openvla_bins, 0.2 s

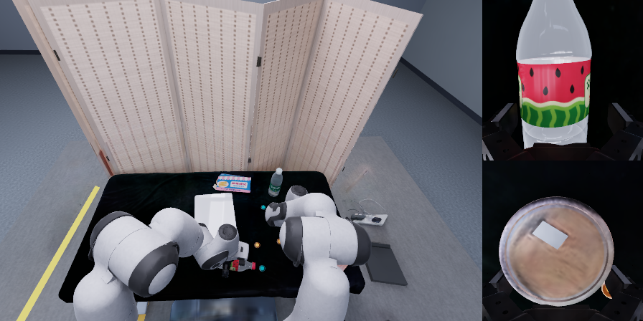R 236 356 1217, -3 70 72, -7 71 -70, 85. L -63 486 1081, -4 69 73, -12 72 -68, 85. Camera 1156, 4 -69 -72

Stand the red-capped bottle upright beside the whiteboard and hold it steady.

128 128 128 128 128 128 255 128 128 128 128 128 128 255
